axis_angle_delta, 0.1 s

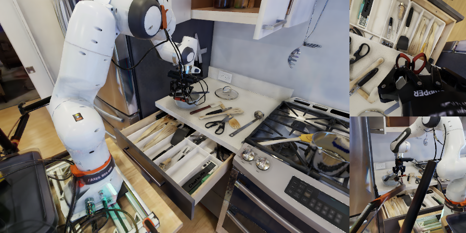R 564 188 119, -19 4 -98, -43 89 12, 59. Camera -36 -496 639, 52 63 -58, 76 -65 -2

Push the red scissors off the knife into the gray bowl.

position: 2.2 0.6 -1.2; rotation: -0.20 -0.11 0.97 6.3; gripper: 1.8
